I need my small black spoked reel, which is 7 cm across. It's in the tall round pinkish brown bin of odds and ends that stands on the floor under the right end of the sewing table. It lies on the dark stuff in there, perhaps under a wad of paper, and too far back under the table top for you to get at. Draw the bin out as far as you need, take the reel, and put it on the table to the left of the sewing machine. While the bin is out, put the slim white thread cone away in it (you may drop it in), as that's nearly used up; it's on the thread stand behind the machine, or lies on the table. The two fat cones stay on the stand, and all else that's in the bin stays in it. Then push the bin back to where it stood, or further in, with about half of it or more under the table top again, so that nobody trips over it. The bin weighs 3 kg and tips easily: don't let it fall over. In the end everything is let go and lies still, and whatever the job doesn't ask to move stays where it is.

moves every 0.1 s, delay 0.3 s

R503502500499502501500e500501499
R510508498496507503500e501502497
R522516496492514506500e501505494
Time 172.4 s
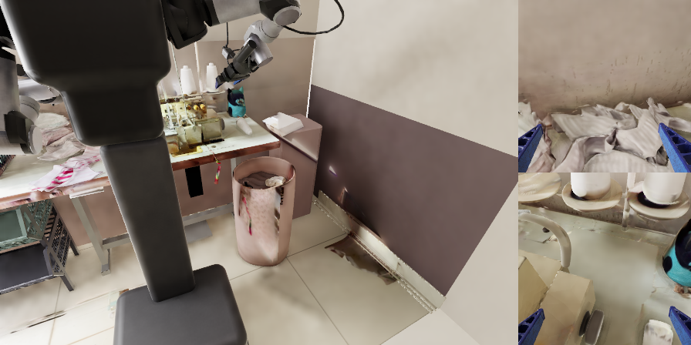C532 R461572558444557560573499569104e516489465 L307574525481527594598498521104e340568398

R532524493489520508500e502507490
R540532488486526510500e502510488
R545539481483530513500e502512486
R548546474482534514500e502514485
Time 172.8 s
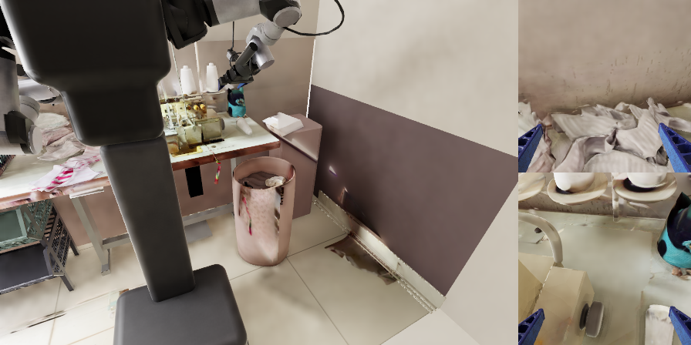C532 R468578557450559564583511554104e517491463 L307574525481527594598498521104e340568398

R550551466481538515500e501515484
R547555457481539516500e501516483
R544557449481540516500e500517482
R538557441481540515500e499517483
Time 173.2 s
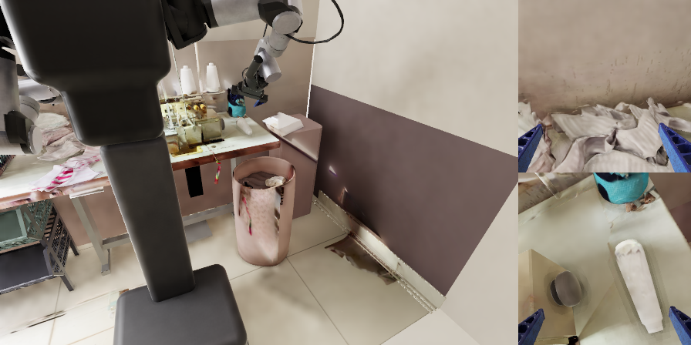C532 R488596547470568567592538503104e517496457 L307574525481527594598498521104e340568398

R531556436481539514500e498517484
R523553434482537513500e497518485
R516548434484534511500e497517485
R510542437486531509500e497516487
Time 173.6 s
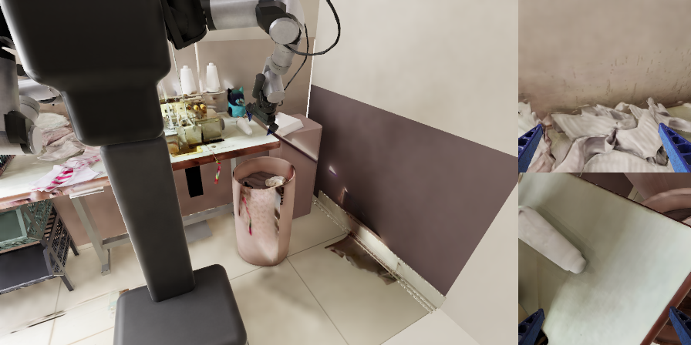C532 R504619524491581558565549442104e517503450 L307574525481527594598498521104e340568398

R506536443488527507500e497513490
R502528452490521506500e497511493
R500520464493515504500e498508495
R500512479496509502500e499505497
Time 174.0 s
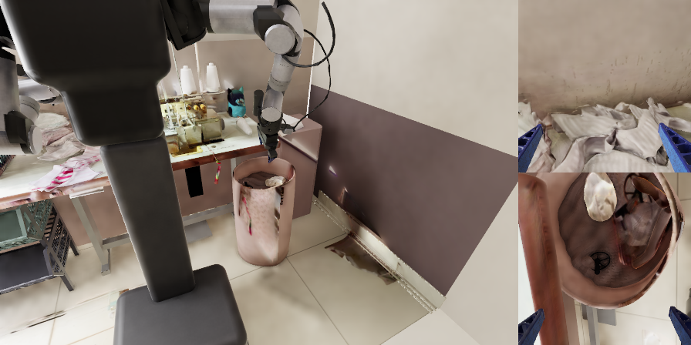C532 R509636498502591542524540412104e516509445 L307574525481527594598498521104e340568398

R500505492498503501500e499502499
hold
hold
hold
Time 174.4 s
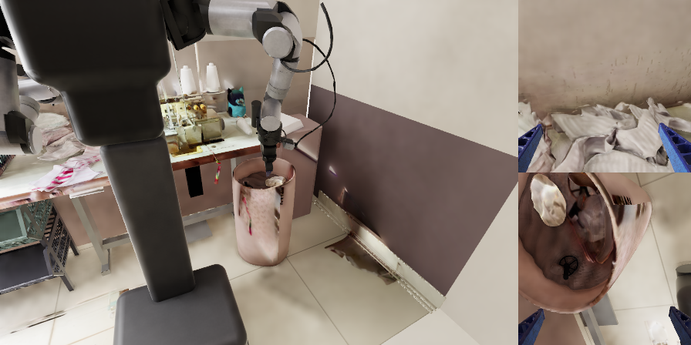C532 R509642488504594534509534406104e515511443 L307574525481527594598498521104e340568398

hold
R500501502e500502500
R502506504501501500500e499507500
R504512506502502501500e498514502
R505520507501503502500e497520504
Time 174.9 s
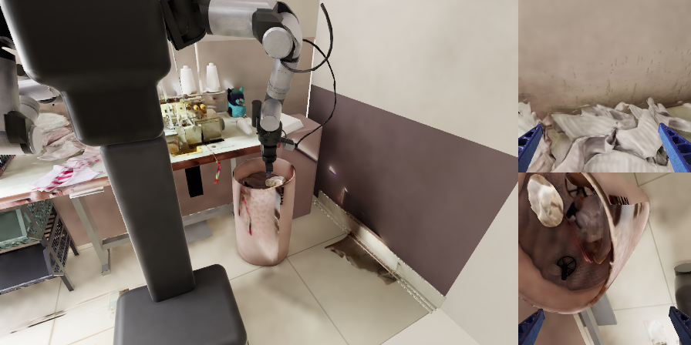C532 R509642488504594534509534406104e515513443 L307574525481527594598498521104e340568398

R505526507501504503500e495526507
R503530509500504503500e493530509
R501535506498503503500e491533514
R497538507497502504500e488536517
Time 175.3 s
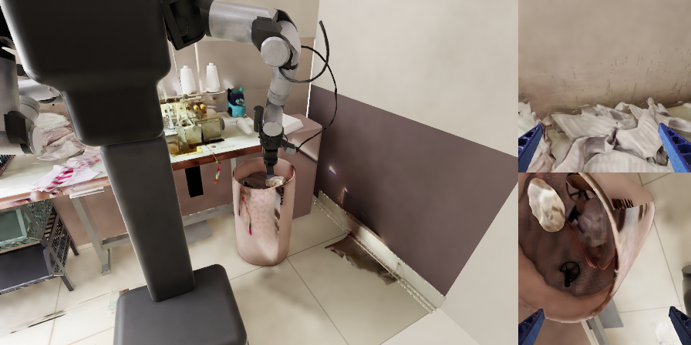C532 R511648492503593537505536407104e514518445 L307574525481527594598498521104e340568398

R493541504496502504500e485538519
R492541503494501503500e481537521
R491539502491500502500e479536523
R493535503490499500500e477532526
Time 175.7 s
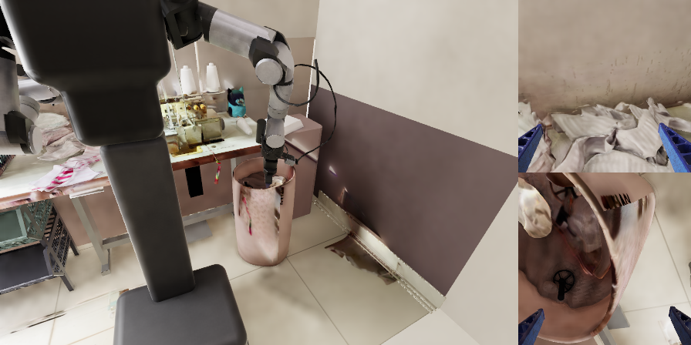C532 R510664495499594533498533406104e509533452 L307574525481527594598498521104e340568398

R494533504490499499500e475530528
R496527506490499498500e475526529
R501520506491500496500e477520527
R503514507492499495500e479515524
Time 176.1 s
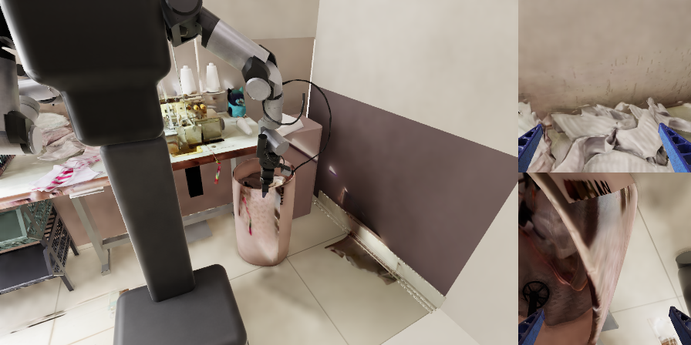C532 R506679495497598521497521402104e501545462 L307574525481527594598498521104e340568398

R504509507493499496500e482511520
R505505507496500496500e486508515
R504503504498500497500e493504508
Re497502503
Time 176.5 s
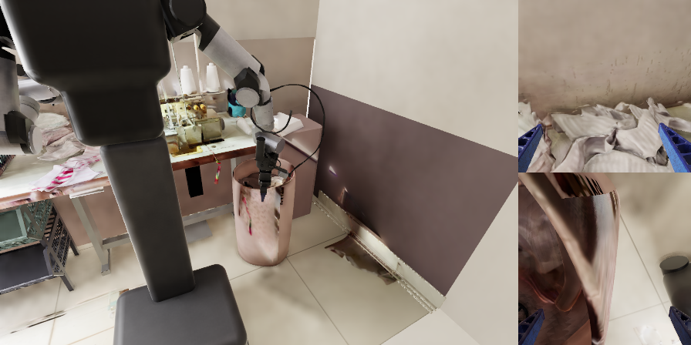C532 R506685497502600510498510400104e493552470 L307574525481527594598498521104e340568398

hold
hold
hold
hold
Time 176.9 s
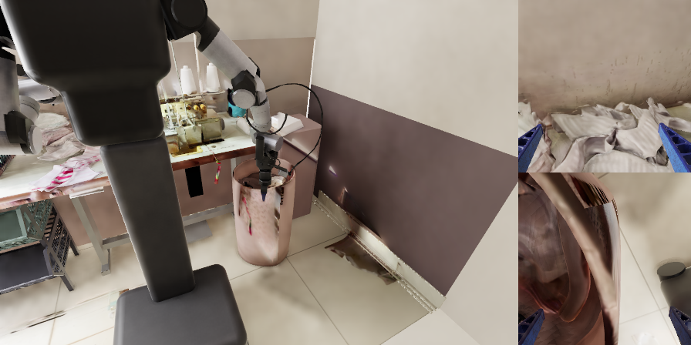C532 R507686499505600507498507400104e490554474 L307574525481527594598498521104e340568398

R499500500500499500460
R499500500500500500460
R500500501500500500460
R502499501500500500460
R501499501500500500460
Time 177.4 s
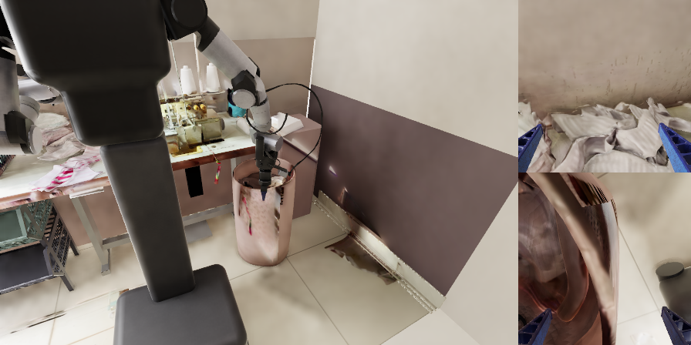C532 R507686498505600507498507400082e490554474 L307574525481527594598498521104e340568398

R499500500500500500460
R500500500500500500472
R501500500500500500488
R501500500500500500489
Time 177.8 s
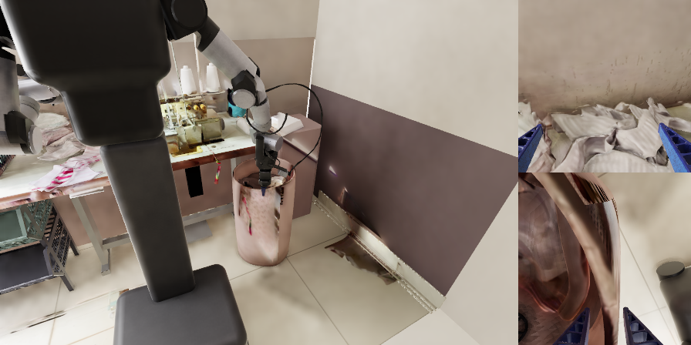C532 R507686499505600507498507400013e490554474 L307574525481527594598498521104e340568398

R501500500500500500489
hold
hold
hold
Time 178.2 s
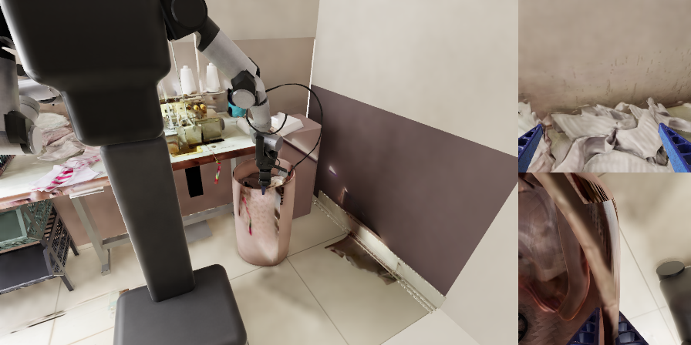C532 R507686499504600507498507400013e490554474 L307574525481527594598498521104e340568398

hold
R500499499
hold
R501499499
R501498499
R501498498
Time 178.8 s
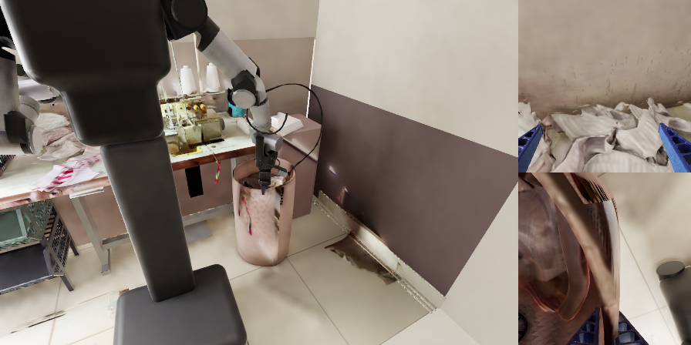C532 R507686499504600507498507400013e490554474 L307574525481527594598498521104e340568398

R502498498
R502498498
R503498497e505494506
R503498496e505494506
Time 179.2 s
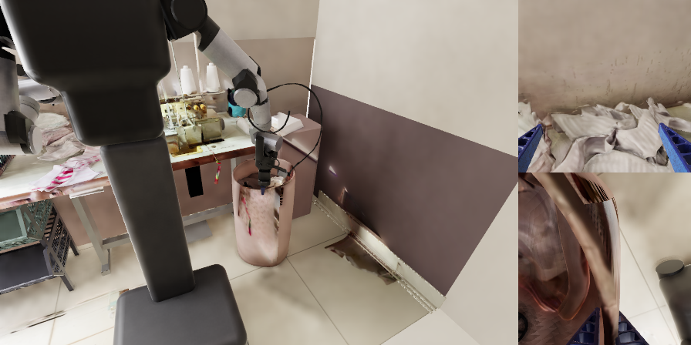C532 R506686498504600507498507400013e491553474 L307574525481527594598498521104e340568398

R504498495
R502498493
R502499491
R502499488
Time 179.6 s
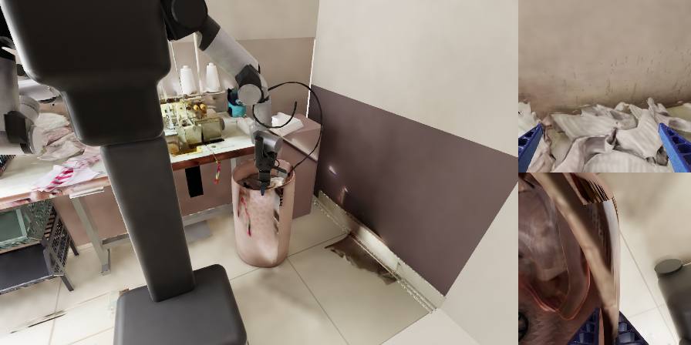C532 R506685496504600507498507400013e492552474 L307574525481527594598498521104e340568398

R502498486
R502498488e506494503
R502498489e505494503
R502498488
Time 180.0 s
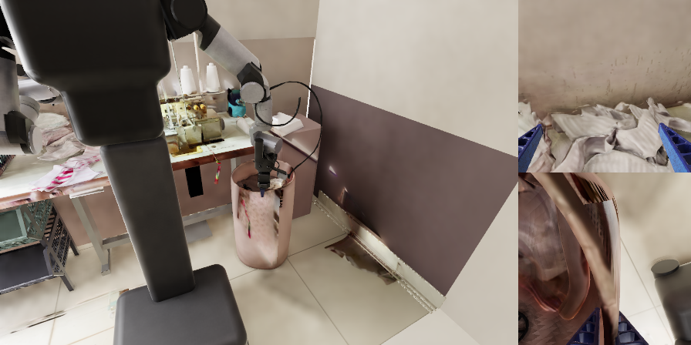C532 R505685492504600507498507400013e494550473 L307574525481527594598498521104e340568398

R502498490
R502499488
R501498488
R502498489
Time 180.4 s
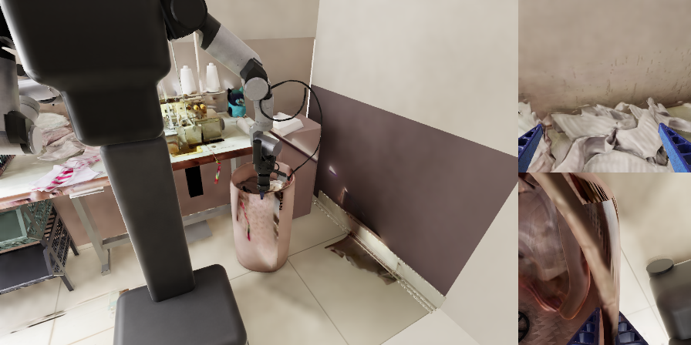C532 R505685487504600507498507400013e496549472 L307574525481527594598498521104e340568398

R502498489
R502499487
R501499489
R501499489
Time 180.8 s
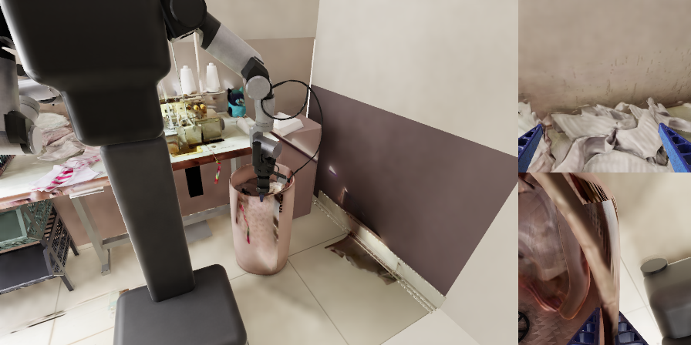C532 R505685483504600507498507400012e497548470 L307574525481527594598498521104e340568398

R500498488
R501498489
R501498488
R501499488
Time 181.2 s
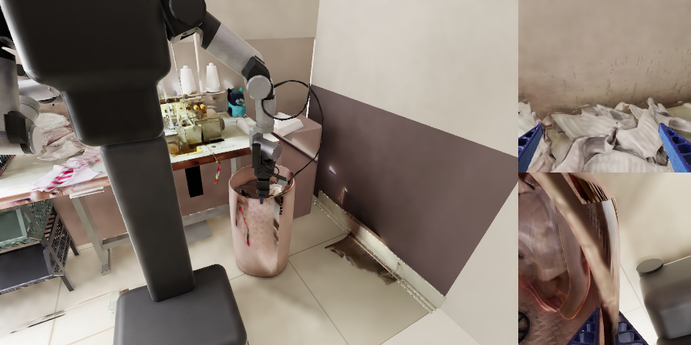C532 R504685479504600507498507400012e498548468 L307574525481527594598498521104e340568398

R501499489
R501499488
R500499487
R500499489
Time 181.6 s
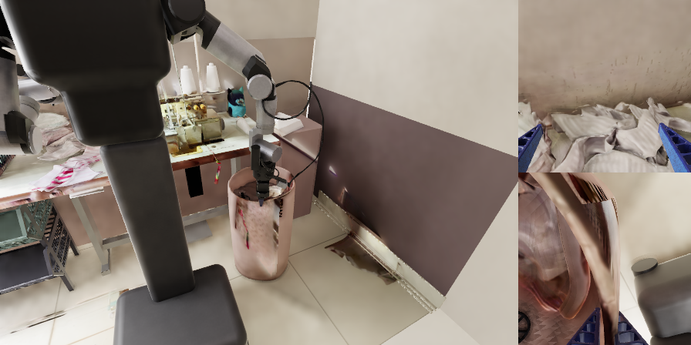C532 R504685474504600507498507400012e499547465 L307574525481527594598498521104e340568398

R499499488
R499499486
R499499488
R499499487
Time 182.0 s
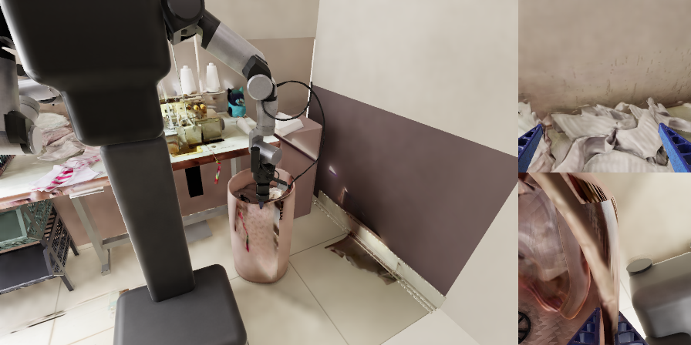C532 R504684470504600507498507400012e500547463 L307574525481527594598498521104e340568398

R499499486
R500499487
R500499487
R499499486
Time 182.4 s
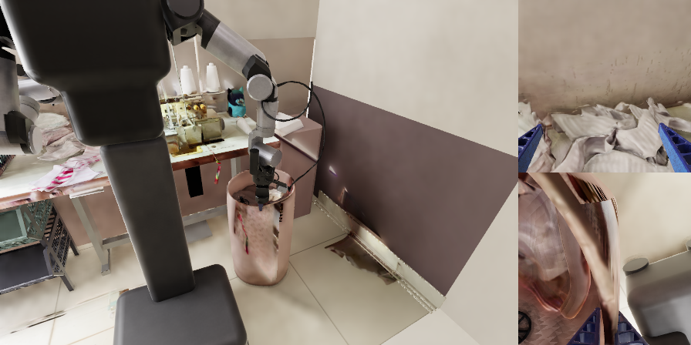C532 R503684466504600507498507400012e500546460 L307574525481527594598498521104e340568398

R499499488
R499499487
R499499485
R499499487
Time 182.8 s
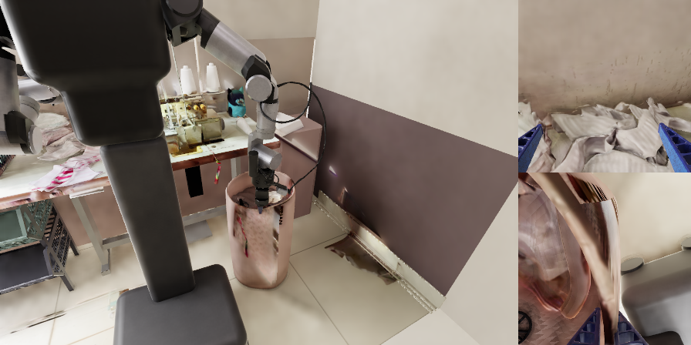C532 R503684461505600507498507400012e501546456 L307574525481527594598498521104e340568398

R500499486
R499499485
R499499487
R500499487
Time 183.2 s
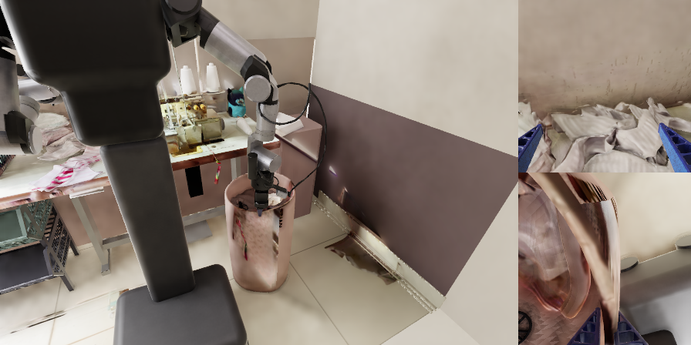C532 R502684457505600507498507400012e500546452 L307574525481527594598498521104e340568398

R500499487
R499499487
R500499487
R500499487
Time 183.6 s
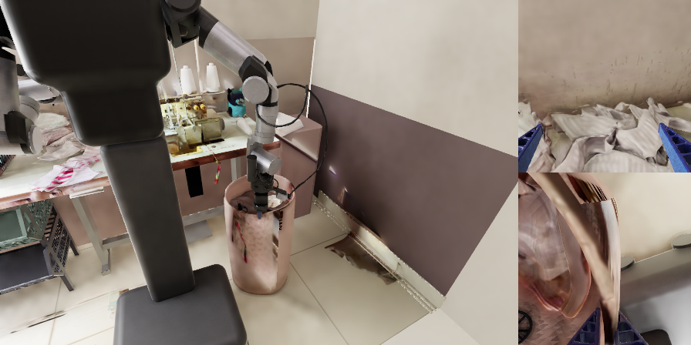C532 R502684453504600507498507400012e500546448 L307574525481527594598498521104e340568398

R500499487
R500499489
R501499489
R501499490
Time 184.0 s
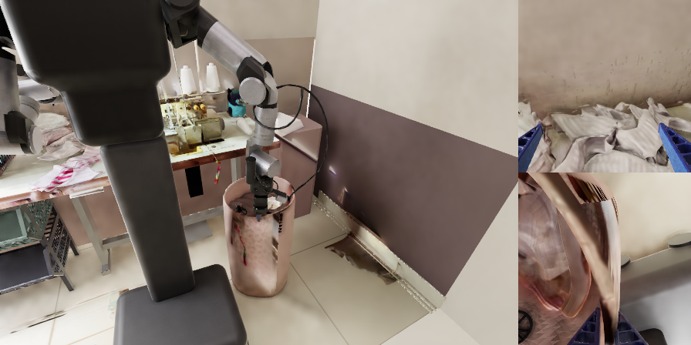C532 R501684450504600507498507400012e499546445 L307574525481527594598498521104e340568398

R501499490
R500499491
R500499491
R501499492
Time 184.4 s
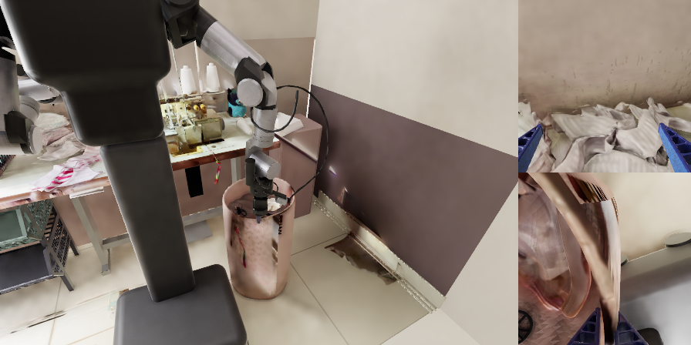C532 R501684447504600507498507400012e498546442 L307574525481527594598498521104e340568398

R501499493
R501499493
R501499492
R501499492
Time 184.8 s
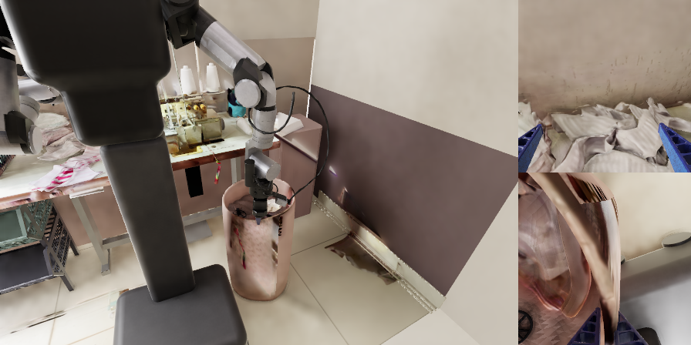C532 R501684445504600507498507400012e498546440 L307574525481527594598498521104e340568398

R501499492
R500499492
R500499491
R501499492
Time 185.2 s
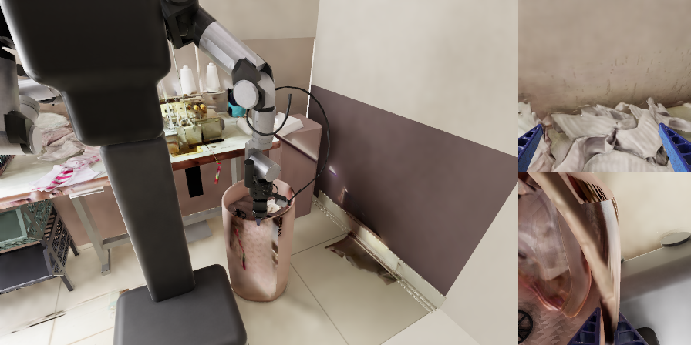C532 R501684444504600507498507400012e497546438 L307574525481527594598498521104e340568398

R501499492
R501499492
R501499493
R501499494
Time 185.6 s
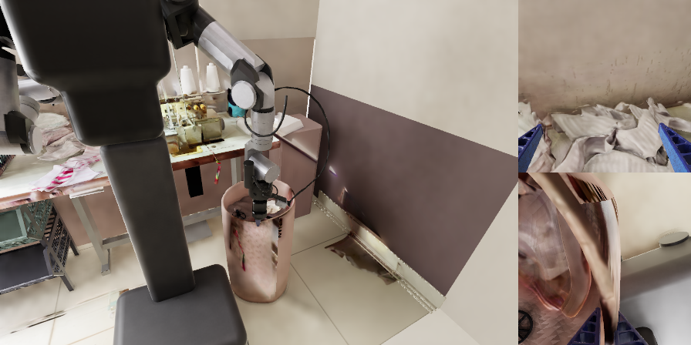C532 R500684442504600507498507400012e496546437 L307574525481527594598498521104e340568398

R501499496
R501499496
R501499497
R501499497
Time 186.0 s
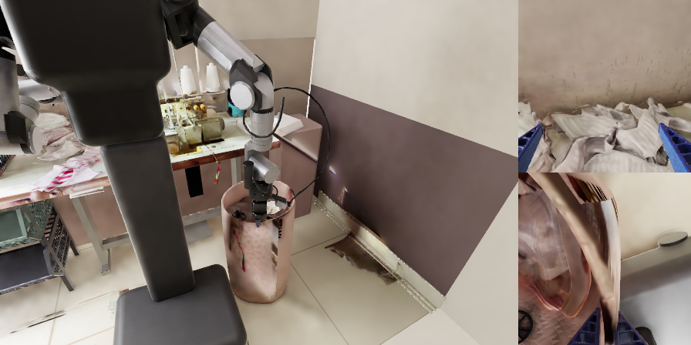C532 R500684442504600507498507400012e496546436 L307574525481527594598498521104e340568398

hold
hold
hold
R500500501500500500540
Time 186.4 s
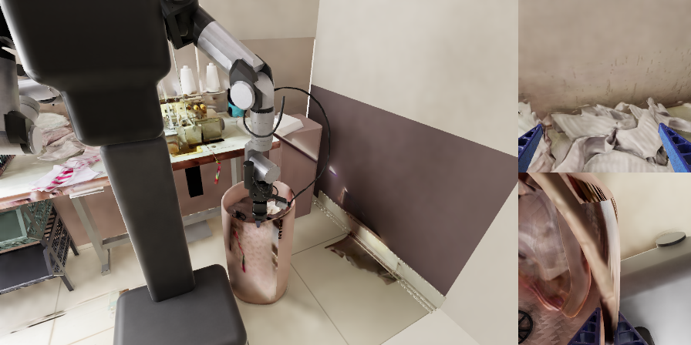C532 R501683440504600507498507400012e496546436 L307574525481527594598498521104e340568398

R500500501500500500540
R499501503501500500540
R498501503501500500540
R499501501500500500530
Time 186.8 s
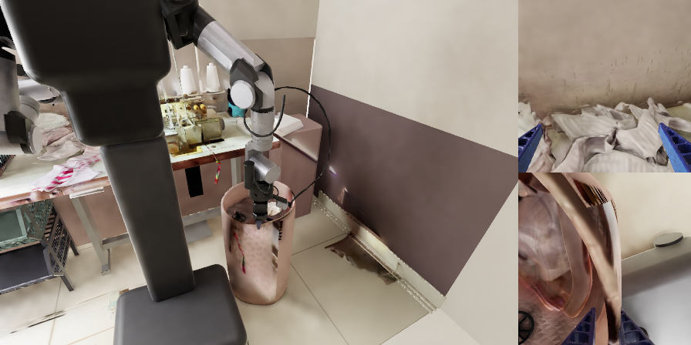C532 R501683440505600506498506400039e496545435 L307574525481527594598498521104e340568398

R499500501500500500516
R499500503
hold
hold
